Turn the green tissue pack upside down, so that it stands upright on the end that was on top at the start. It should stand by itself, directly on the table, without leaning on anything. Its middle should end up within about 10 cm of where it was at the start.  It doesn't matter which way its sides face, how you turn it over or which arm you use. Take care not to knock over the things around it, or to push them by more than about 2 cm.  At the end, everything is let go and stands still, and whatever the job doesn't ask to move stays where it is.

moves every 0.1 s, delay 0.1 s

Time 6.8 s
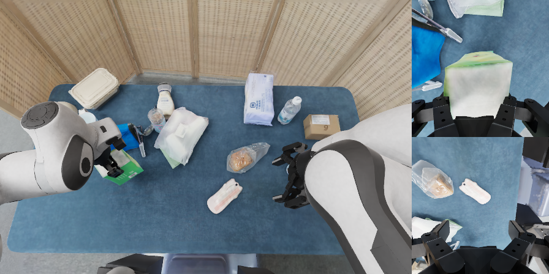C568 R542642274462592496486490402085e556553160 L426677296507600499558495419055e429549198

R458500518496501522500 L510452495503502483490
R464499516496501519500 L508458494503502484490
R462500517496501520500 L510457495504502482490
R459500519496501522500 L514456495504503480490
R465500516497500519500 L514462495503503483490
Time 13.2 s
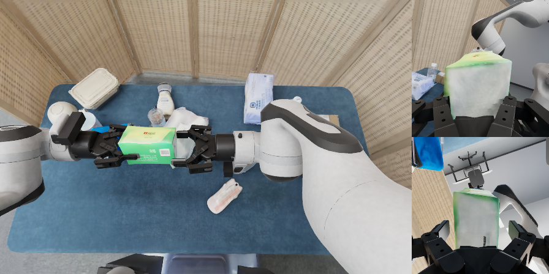C568 R476639296400502500499469405085e549553211 L457640298600499497497468405055e421553224

R485499509
R491499509
R494500510
R495500509
R495500509
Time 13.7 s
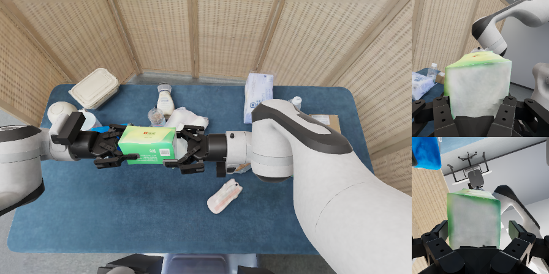C568 R472639296400503500500469405085e548553211 L457639298600499497497468405055e421553224

R495500509
R495500509
R496501508500501500460
R497502506500500500460
R498503504499500500460
R499504503499500500460
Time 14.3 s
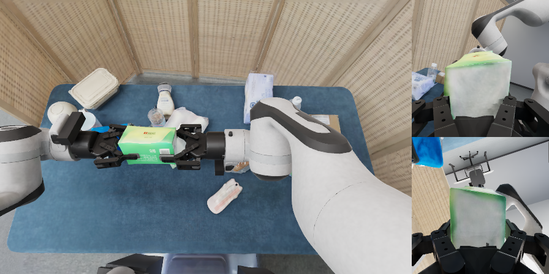C568 R471638298400503501498470405062e548553211 L457639298600500497497468405055e421553224

R499503501499500500460
R499503501499500500460
R499503501499500500460
R500503501499500500460
R500503501 L502499500500500500530
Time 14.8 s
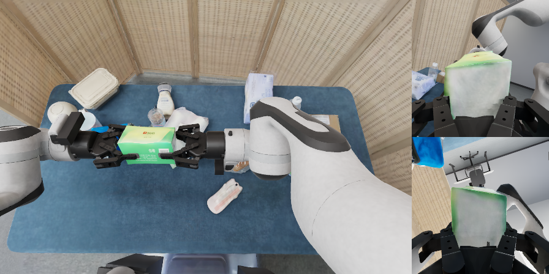C568 R471638298400503501498470405052e547554211 L457640298600500498498468405055e421553224

R500502501 L501499500500500499530
L502499500500500499530
L501499500500500499522
R502496500 L488499500500500499510
R502492500 L476500501
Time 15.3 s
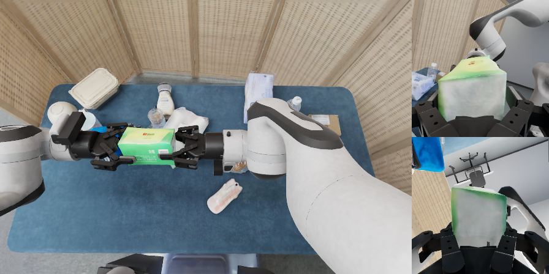C568 R470641298400504501498468405052e547554213 L457639298600500497497469405085e421553224

R501491499 L461501501
R500492498 L449503502
R500494498 L441506502
R502495498 L452509503
R500496499501501496490 L452512503499502502500
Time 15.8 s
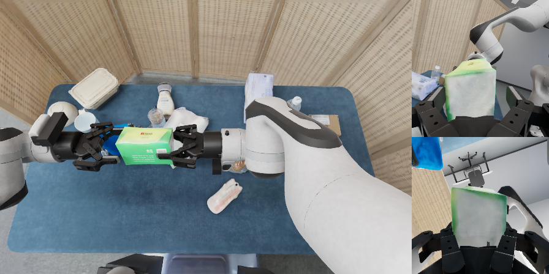C568 R469640298400503500499469405052e546554213 L446636297600498500499469405085e419553224

R496497498500501493490 L453515504499503502500
R492497496500500490490 L448515504500504502500
R492495493500499492490 L458516504500504502500
R489495490500498488490 L455517504500503502500
R487497488500498485490 L453517504500504502500
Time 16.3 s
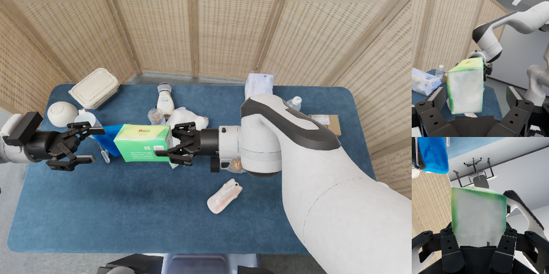C568 R467641301400510502495468405052e546554211 L432635298600498501500468405085e416556230

R485498487500497481490 L447516503500504502500
R489497487501497485490 L456515503500504502500
R487497487501497484490 L453516502500504502500
R486500488501497483490 L452516502500504502500
R482504488500497480490 L446516501499504501500
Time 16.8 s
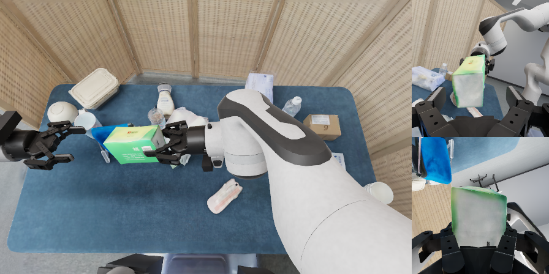C568 R461641300404526503489468406052e546552206 L418636299600498501500469405085e413560237

R486502489501496485490 L456516501499504501500
R484502490501497485490 L454516501499504501500
R484505491501497483490 L452517501500504501500
R481508491501497480490 L447516501500505501500
R485505492501497485490 L457516500500505501500
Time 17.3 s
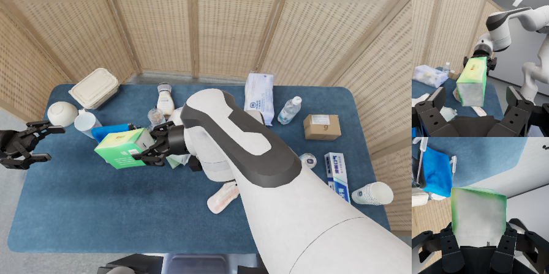C568 R453643298410544501484469406052e544552203 L403635299600498502501468405085e407565243

R479508493501497482490 L463517500500505501500
R476515494501498477490 L469517500500505501500
R471523496501498472490 L478516500500505501500
R464527497501498471490 L484515500500505501500
R463533499501497471490 L489515499499505500500
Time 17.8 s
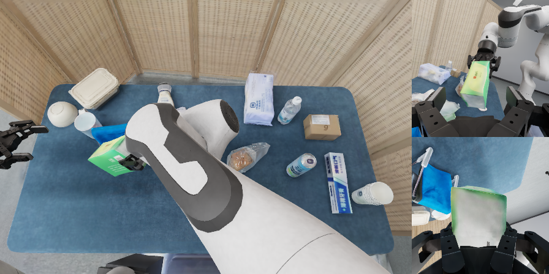C568 R444647295425566498477472407052e540552204 L393636300600499502502469405085e402570247

R466538502501498471490 L492514498500505500500
R472542506501498471490 L492514498500505500500
R475544508502498471490 L492514498500505500500
R479545509502498472490 L492514499499504500500
R482545509502498471490 L494512500
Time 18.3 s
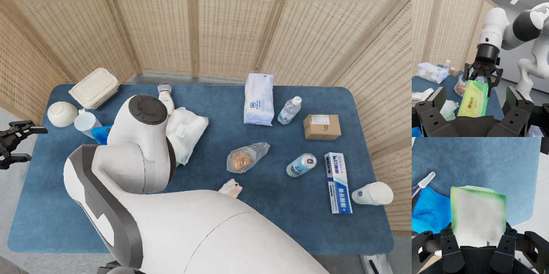C568 R432660292454589495469479407052e529557211 L392637299600499499499469405085e401571248

R486546508501497471490 L496509501
R489545509501497470490 L499504501
R492545510502497473490
R494543512503498477490 L501496500
R497532513503498483490 L501496499
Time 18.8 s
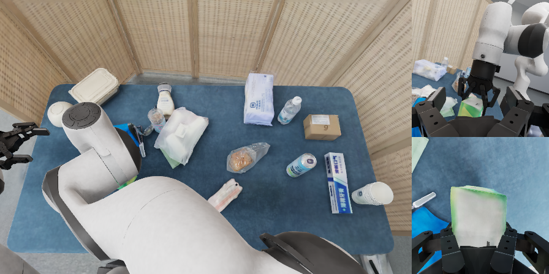C568 R426677291486599492465487407052e515567220 L390641300600499497497468405085e400575252

R500527513504498489490 L501496499
R503521512504498493490 L501497499
R505517511504498495490 L501497499
R506514510504498495490 L502497499
R504509509505497496490 L502497499
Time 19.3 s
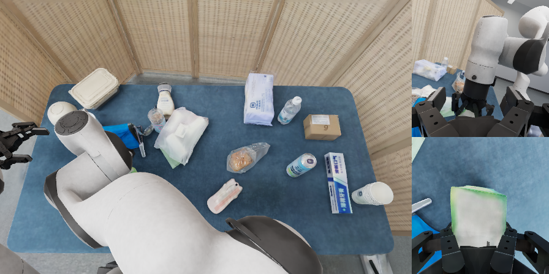C568 R424689292495599490464489408052e508575224 L390640300600499497497468405085e400575252

R504508509505497497490 L502497499
R503508509505497497490 L502498499
R504508509505497497490 L502499499
R504509508505497497490 L502501499
R504509508505497497490 L502501499
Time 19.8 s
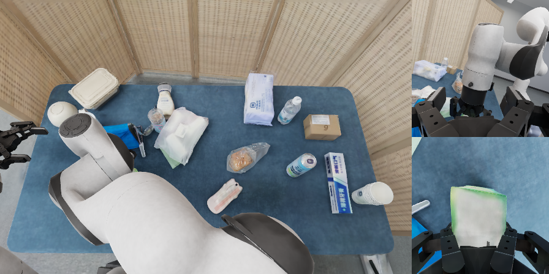C568 R425693292495599490463489408052e506577225 L390639300600499497497469405085e400574251

R504509508505497497490 L502502500
R504508508505497497490
R504508508505497497490
R504507508505497497490 L500501502
R504507508505497497490 L500501502
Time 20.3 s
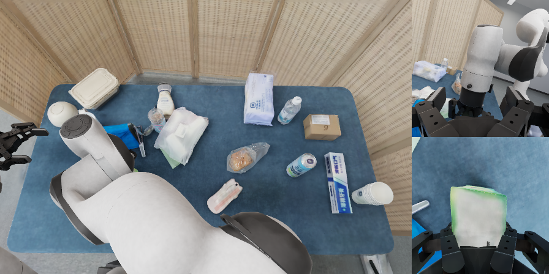C568 R424693292495599490463489408052e506577225 L391639299600498497497468405085e400574251

R504507508505497497490
R504507508505497497490
R504507507504498497490
R504506507503498498490
R504506506
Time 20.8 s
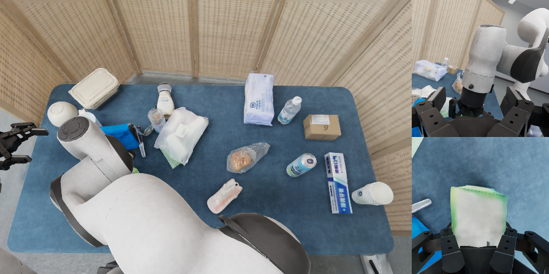C568 R424694293497600493465492407052e506577225 L390640299600499497497468405085e400574251

R504505505
R504505505
R504505504
R504505504
R504505503
R504505503
R504505503
R504505503
R504505503
R504505503
R504505503
R504505503
R504505503500500499533
R504505503500500499533
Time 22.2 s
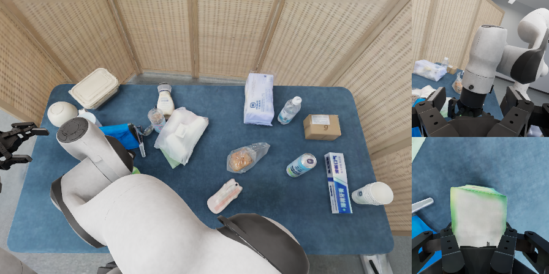C568 R424694293497600494465493406052e505578225 L391640299600499497497468405085e400574251

R504505503500500499533
R504504502500500499526
R501478500500500499515
R499452499
R499432499
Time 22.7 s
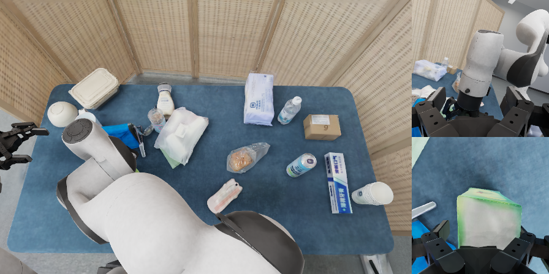C568 R426696295498600495465495406085e505578225 L391640299600499497497468405085e400574251

R503420497
R505436495
R506458492
R506479491
R506492491
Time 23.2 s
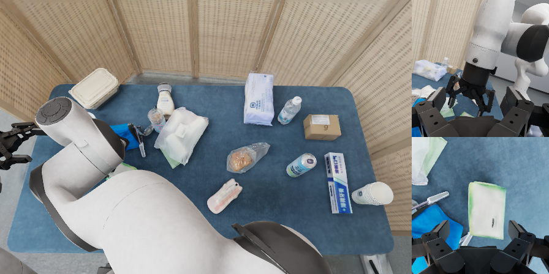C568 R425677297497600496466495406085e509573222 L391640299600499497497468405085e400574251

R506496491
R506496491
R505495492
R504495493
R503494494
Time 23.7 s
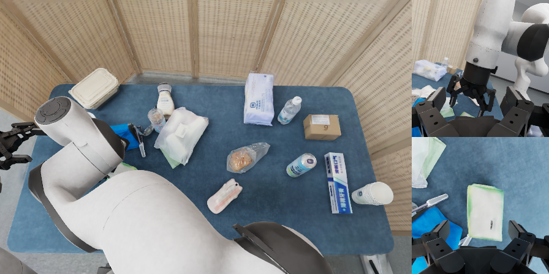C568 R425677296499600495465495406085e509572222 L391640299600499497497468405085e400574251

R502494495
R501495496
R501497498
hold
hold
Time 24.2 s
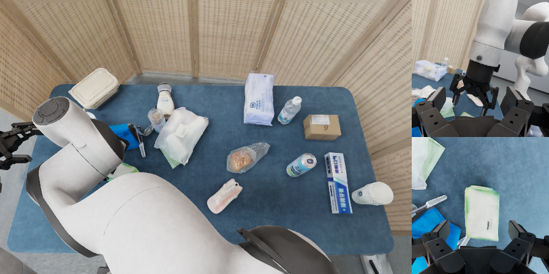C568 R426675295498600495465494406085e510571221 L391640299600499497497468405085e400574251

R499502501
R499502501
R499502502
R499501502
R498501502
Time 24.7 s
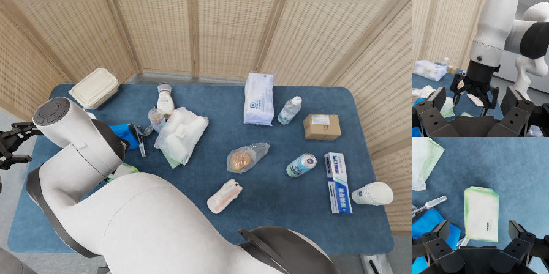C568 R426675294499600494465494406085e511571221 L391640299600499497497468405085e400574251

R498501502
R498501502
R498501502
R498501502
R498501502
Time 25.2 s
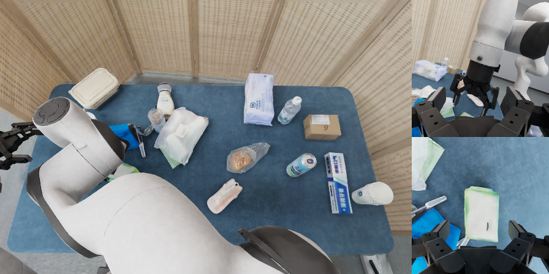C568 R426675294499600494465494406085e511571221 L391640299600499497497468405085e400574251

R498501502
R498501502
R499501502
R499501502
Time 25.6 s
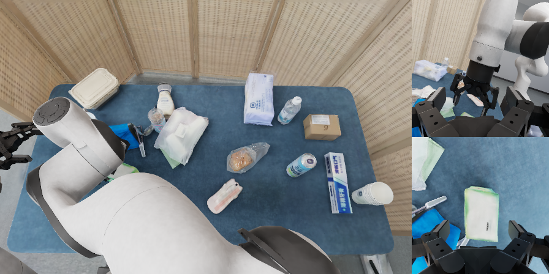C568 R426675294499600494465494406085e511571221 L391640299600499497497468405085e400574251

R498501502
R498501501
done
